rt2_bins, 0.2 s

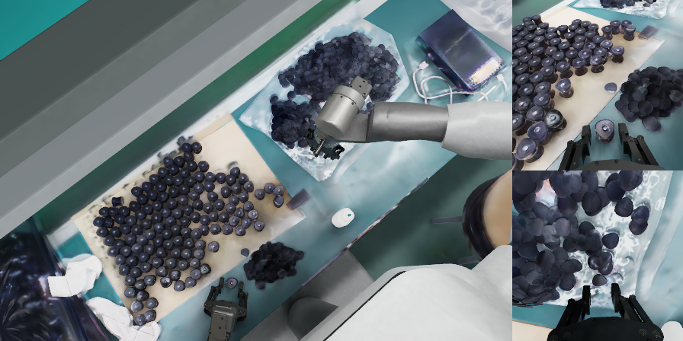R 317 -245 23, 0 0 -100, -94 -33 0, 26. L 213 99 12, 56 -67 -48, -77 -64 -1, 35. Camera 193 45 1054, 17 -14 -98, -64 -77 0

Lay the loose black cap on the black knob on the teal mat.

0 128 128 128 128 128 128 164 128 128 132 130 131 130 129
